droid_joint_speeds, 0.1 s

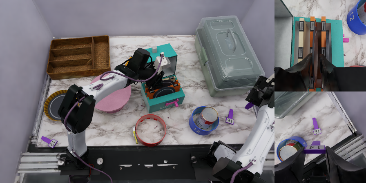R joints -36 57 74 -67 -1 -2, 183 -428 261, 53 -36 -77, -55 -84 1, 37. L joints -39 108 83 -13 33 13, 336 -75 152, 17 -83 -53, -95 -28 15, 13. Camera -156 38 956, 48 0 -88, -1 -100 -1

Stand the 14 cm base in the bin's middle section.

[0.00, 0.00, 0.00, 0.00, 0.00, 0.00, 1.00, 0.08, -0.17, 0.22, -0.46, 0.07, 0.07, 0.85]
